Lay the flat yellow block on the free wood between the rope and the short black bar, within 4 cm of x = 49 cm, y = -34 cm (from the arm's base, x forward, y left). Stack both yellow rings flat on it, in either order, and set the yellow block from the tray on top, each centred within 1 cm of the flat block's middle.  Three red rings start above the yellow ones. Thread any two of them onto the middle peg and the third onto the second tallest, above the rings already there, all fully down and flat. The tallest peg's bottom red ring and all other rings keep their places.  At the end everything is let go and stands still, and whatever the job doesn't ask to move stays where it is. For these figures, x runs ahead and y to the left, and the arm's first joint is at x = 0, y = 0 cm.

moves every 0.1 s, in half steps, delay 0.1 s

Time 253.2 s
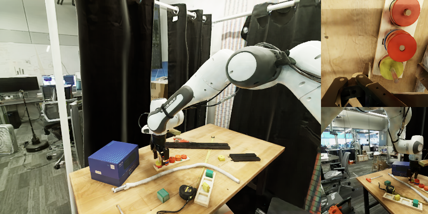C515 R496633436500600501558500418067e570509361

R498498498
R498496496
R500496496
R500498496
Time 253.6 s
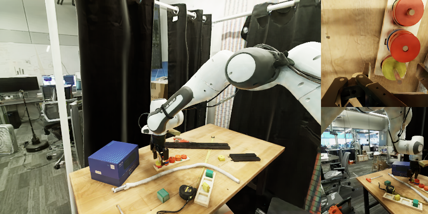C515 R496633436500600501558501418067e570510362

R502498498
R502498498
R504498498
R502498498
R502498498
R502498498500500500460
R500500500500500500460
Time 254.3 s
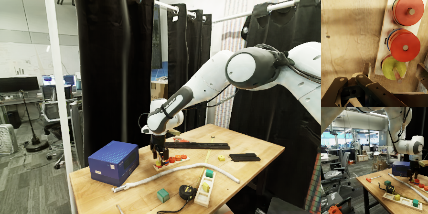C515 R496633436500600501558501418067e570510362

R500500500500500500460
R500498500500500500466
R500498500500500500474
R500498500500500500483
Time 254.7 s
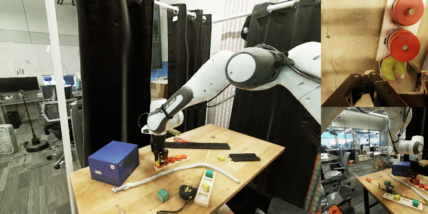C515 R496633436500600501558501418038e570510362

R507490492498500498487
R511484485496500496487
R513472481496500496487
R513462479
R513456479
